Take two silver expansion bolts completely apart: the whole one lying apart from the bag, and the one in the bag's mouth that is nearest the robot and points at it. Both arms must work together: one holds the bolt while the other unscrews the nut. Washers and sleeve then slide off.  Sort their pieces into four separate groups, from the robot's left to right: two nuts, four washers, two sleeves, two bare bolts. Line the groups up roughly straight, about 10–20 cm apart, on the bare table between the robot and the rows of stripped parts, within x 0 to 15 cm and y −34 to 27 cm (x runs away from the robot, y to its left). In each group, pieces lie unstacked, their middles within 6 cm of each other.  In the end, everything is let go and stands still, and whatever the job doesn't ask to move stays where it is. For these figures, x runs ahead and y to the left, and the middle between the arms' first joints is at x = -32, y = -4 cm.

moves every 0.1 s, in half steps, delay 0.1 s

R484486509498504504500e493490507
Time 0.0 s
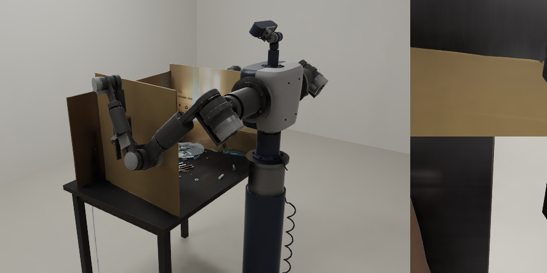C520 R536690798500600498558502581074e593658788 L418668629504600497420505559074e436647591

R446446531491516519500e480462527 L496498501
R399384558480530537500e466428549 L496498501
R370318579470538551500e458394565
R361258585464540563500e459370569
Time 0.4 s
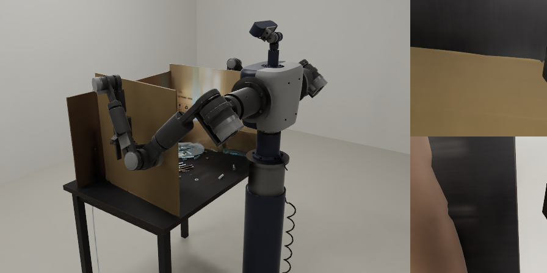C520 R520673806479597488568523570074e589648794 L418667629504600497420505559074e436647591

R379218582457538568500e469362564
R413206570456532566500e480368551
R451246552462522554500e490392537
R479336530477512534500e497432520
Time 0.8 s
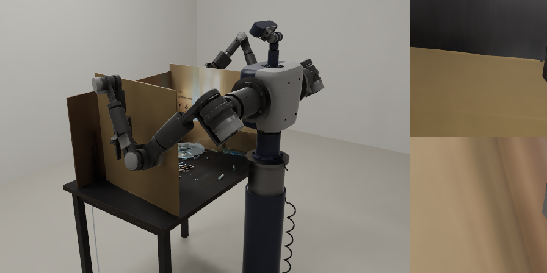C520 R498617821433569472560572536074e583624805 L418668629504600497420505559074e436647591

R495434511492504513500e499472508
R501490502
hold
hold
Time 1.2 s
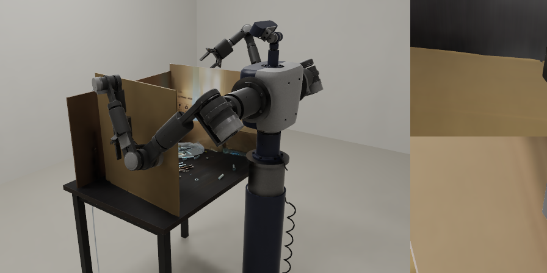C520 R496601824425559471552580529074e583615808 L418668629504600497420505559074e436647591

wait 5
R497496502e497496500
R489486513496506501500e492486499
R480476524488512501500e483476497
R471464531483516500500e475462496
R460454536477518499500e468448493
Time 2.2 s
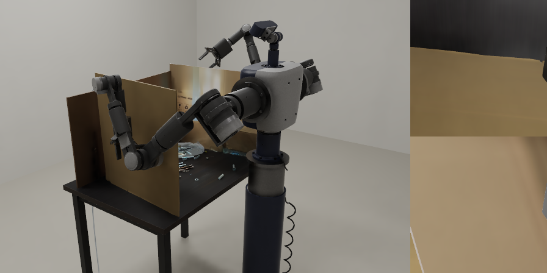C520 R493599828424558472555581521074e581612808 L418668629504600497420505559074e436647591

R454448535474520499500e466436490
R449444529472520498500e463426487
R444444518469520495500e463416482
R441448503469518491500e464404477
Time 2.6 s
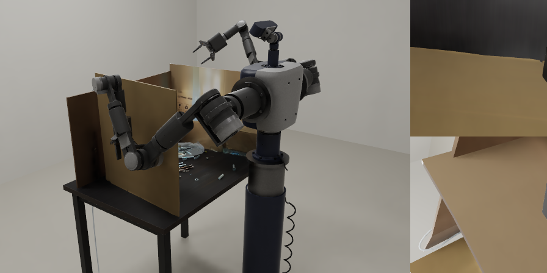C520 R484590836421555473558581494074e574599805 L418668629504600497420505559074e436647591

R440450482471514487500e466396470
R440452462471510484500e470390465
R442456436474506481500e476386460
R449462416481502477500e483388453
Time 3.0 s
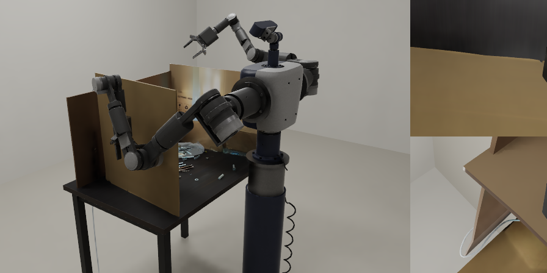C520 R471583833424558470565569469074e567578799 L418668629504600497420505559074e436647591

R457466398487498475500e490386448
R466470381491496474500e496396446
R479472375497494475500e502408444
R493484384506494474500e507408441
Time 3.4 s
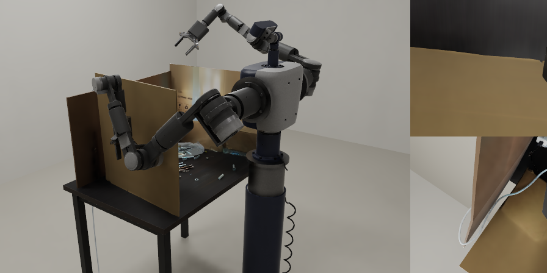C520 R463578811437568463577552463074e566555788 L418668629504600497420505559074e436647591

R503490387511494475500e513410439
R509488385512492479500e518416443
R520490397513492481500e519432447
R519494420513492483500e515448455
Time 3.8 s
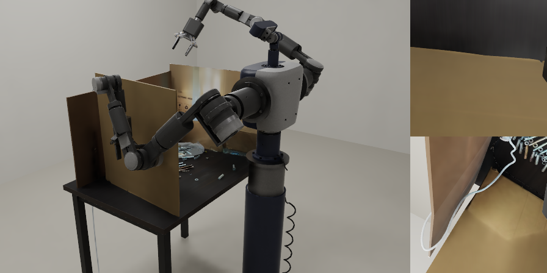C520 R464578789452581467587539469074e568538777 L418668629504600497420505559074e436647591

R518496436512494489500e512462465
R512498452510496493500e516466471
R511498475506498495500e507482483
R500496490e500494493
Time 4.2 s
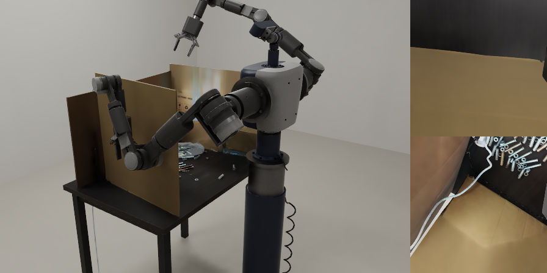C520 R467578778460587472591534475074e571529770 L418668629504600497420505559074e436647591

hold
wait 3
R499506498502500499500e496502498
R494526495504500495500e494502495
R489552491504502492500e490504493
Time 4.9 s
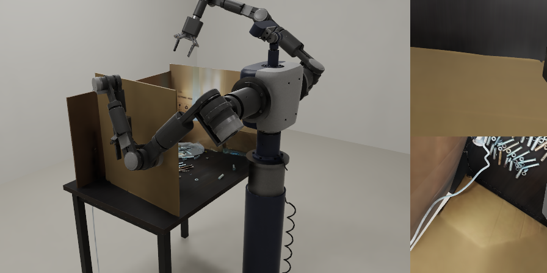C520 R467578777461588474591533476074e571529769 L418668629504600497420505559074e436647591

R484580482506504491500e489502488
R489606478509504486500e487502485
R494624475513504483500e482504481
R499644468514502482500e479506478
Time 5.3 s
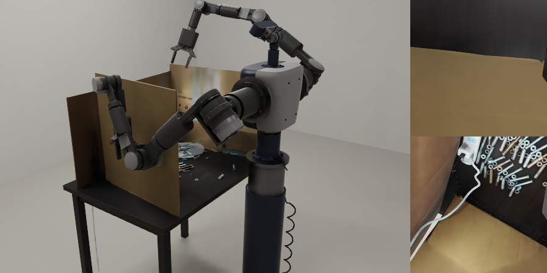C520 R464597773467592480593527474074e568529766 L418668629504600497420505559074e436647591

R515660462516500481500e478508476
R527668459517500483500e477506475
R543674454517496483500e476508473
R563672450517494483500e475510471
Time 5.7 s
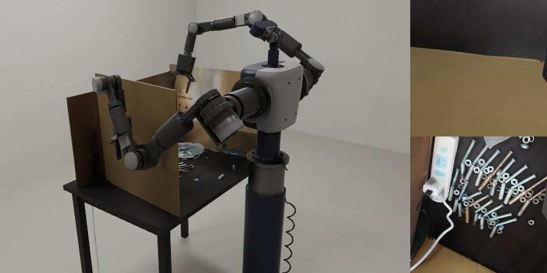C520 R466630766478597493595519476074e563531761 L418668629504600497420505559074e436647591

R579668448516492484500e475510469
R595662444514490485500e475510469
R608652442511490487500e476512470
R618636438508486487500e478512469
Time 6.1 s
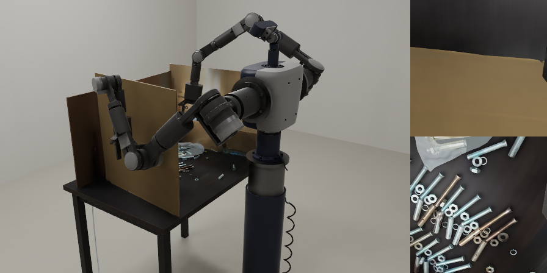C520 R482666756488599504598513483074e558533755 L418668629504600497420505559074e436647591

R628620438505488489500e478512469
R632604437502488489500e482510471
R632586440500488490500e483512473
R623568441497490492500e484510474
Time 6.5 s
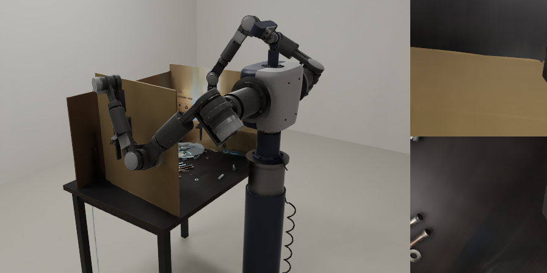C520 R507690743494600507599507491074e554535749 L418668629504600497420505559074e436647591

R614550446495492494500e486508478
R604538453495494494500e489508481
R582526461495496494500e491508484
R562516473497498495500e493506490
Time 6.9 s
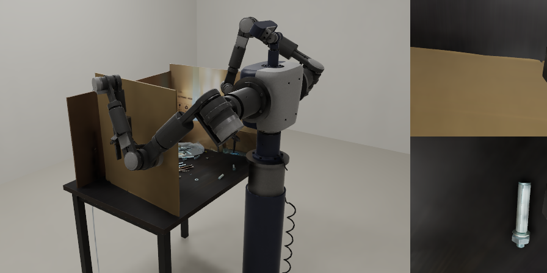C520 R529700732498600503600502497074e552537744 L418668629504600497420505559074e436647591

R536508484e495504494
R515504494e498502497
R504502499
hold
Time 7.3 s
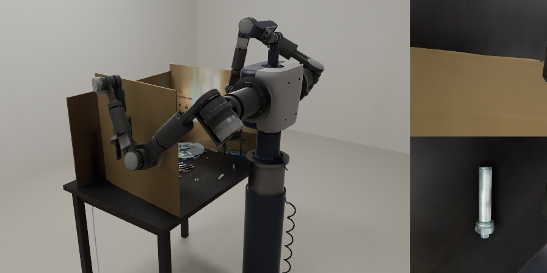C520 R536702729499600502600501497074e551537743 L418668629504600497420505559074e436647591

hold
hold
R500500500500500500460
R500500500500500500460
R500500500500500500465
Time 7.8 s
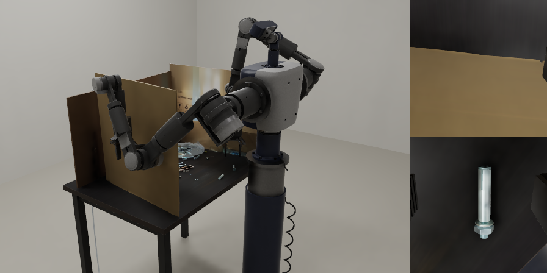C520 R536702729499600502600501497054e551538743 L418668629504600497420505559074e436647591

R500500500500500500484
hold
hold
hold
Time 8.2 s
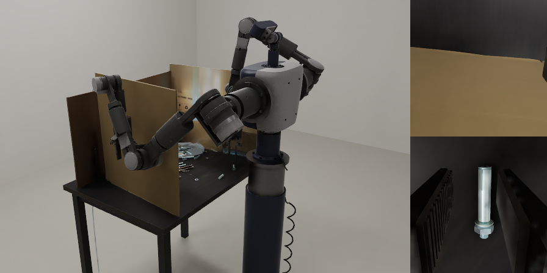C520 R536702729499600502600501497026e550539743 L418668629504600497420505559074e436647591

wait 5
R502528499e482526503
R509580496497498500500e452574505
R516592491494496499500e449584505
R515550494e474546501
R510514497
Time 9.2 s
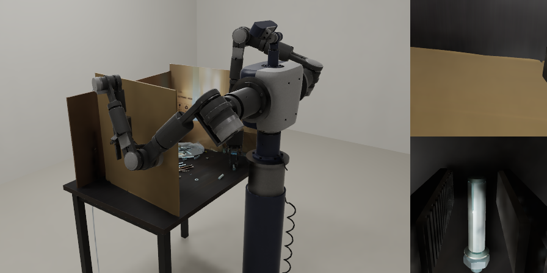C520 R538715729499600500600501498026e544549744 L418668629504600497420505559074e436647591

R503510500e495508496
R503504500
R507512500e494510495
R503504500
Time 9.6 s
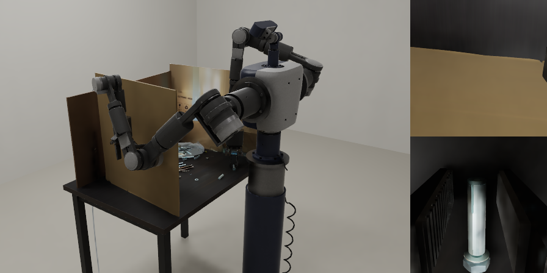C520 R538715729499600500600501498026e543549744 L418668629504600497420505559074e436647591

R504510499e494508495
R504504495
R504512499e493510493
R504506499
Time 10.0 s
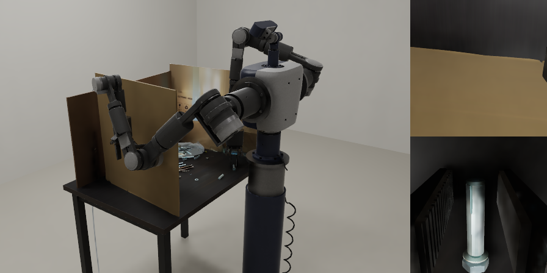C520 R538715729499600500600501497027e543549745 L418668629504600497420505559074e436647591

R503510500e494508495
R503504498
R506510501e494508492
R504504499
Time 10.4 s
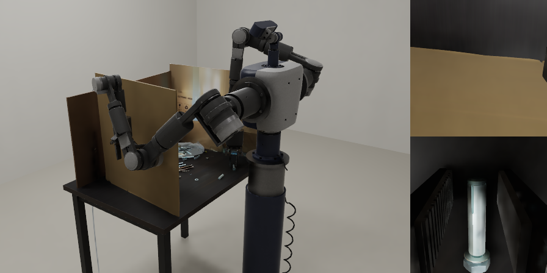C520 R538715729499600500600501497027e543550745 L418668629504600497420505559074e436647591

R504510499e494508492
R502504499
R504512499e494508492
R503504498
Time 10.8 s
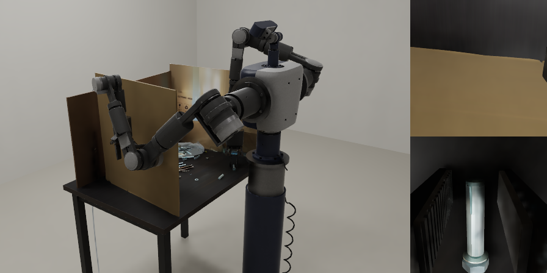C520 R538715729499600500600501497027e543550745 L418668629504600497420505559074e436647591

R503510498e493508490
R502504499
R504512499e493508490
R503506500
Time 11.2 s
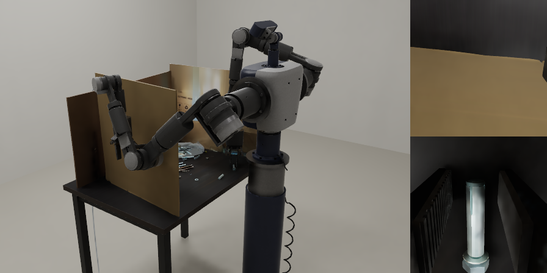C520 R538715729499600500600501497028e543550745 L418668629504600497420505559074e436647591

R504510499e495506489
R503504498
R508510497e493508487
R504504499
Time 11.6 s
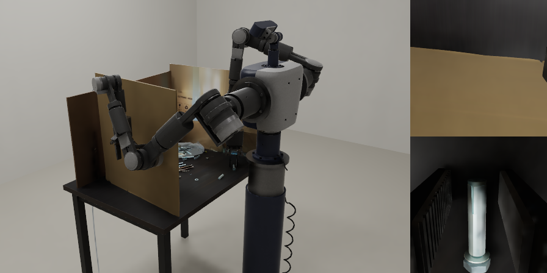C520 R538715729499600500600501497028e543550745 L418668629504600497420505559074e436647591

R506510498e493506487
R502504499
R506510498e493506487
R503504500e497502490
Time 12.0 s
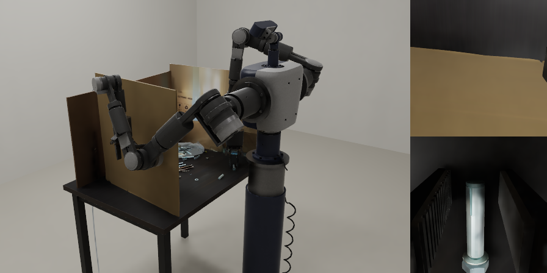C520 R538715729499600500600501498028e543550745 L418668629504600497420505559074e436647591

R506510498e495506486
R507504503
R515512504e493508490
R506504501
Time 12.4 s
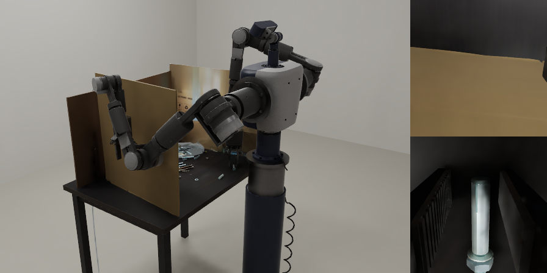C520 R537715729499600500600501498028e543550745 L418668629504600497420505559074e436647591

R507508500e495506494
R503504500
R506510498e495508494
R503504500
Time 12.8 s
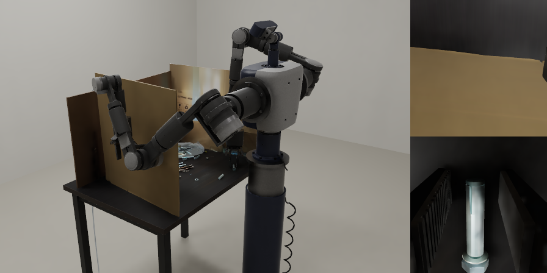C520 R538715729499600500600501498028e543550745 L418668629504600497420505559074e436647591

R507512500e493510490
R504504499
R504510499e494508492
R502504499
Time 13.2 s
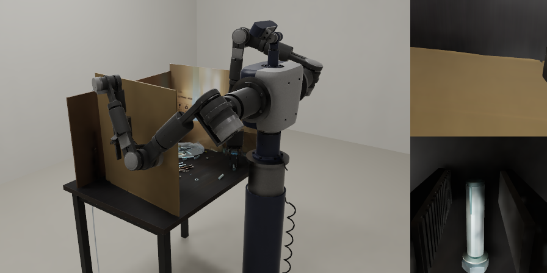C520 R538715729499600500600501498028e543550745 L418668629504600497420505559074e436647591

R503510498e494506492
R503504500
R504510499e494506492
hold
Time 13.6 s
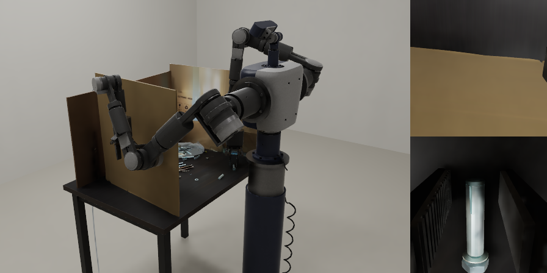C520 R538715729499600500600501498028e543550745 L418668629504600497420505559074e436647591

R504510499e494508492
R509512499e492510489
R504504502
R512510499e495508494
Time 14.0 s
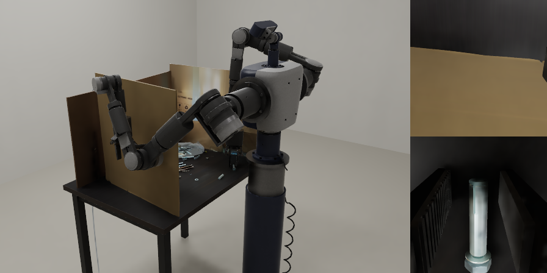C520 R537715729499600500600501498028e543550744 L418668629504600497420505559074e436647591

R506504498
R509510499e495508494
R504504499
R509510499e495508494
